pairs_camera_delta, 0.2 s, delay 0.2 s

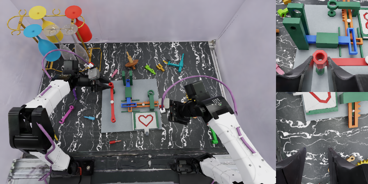R 162 112 684, -54 27 80, 8 -93 37, 38. L -151 -40 771, 96 0 29, 11 93 -36, 24. Camera 839, 1 -37 -93

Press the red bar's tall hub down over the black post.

R: position x=+0 y=+0 z=+0 grip=+1 | L: position x=-2 y=+0 z=+5 rotation rx=-0.1 ry=-0.1 rz=-0.4 grip=-24
